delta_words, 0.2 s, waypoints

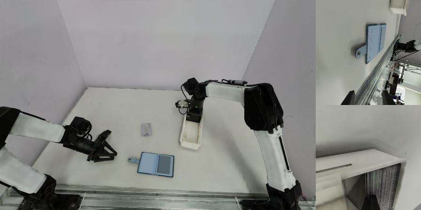R 220 597 649, 12 91 40, 25 -42 87, 0. L -185 599 366, 88 47 -7, 47 -88 -3, 33. Camera 664, 1 65 76, 100 -2 0

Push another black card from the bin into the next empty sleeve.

R right 1 up 4 near 1 tipright 1 L right 0 tipaway 0 open 1
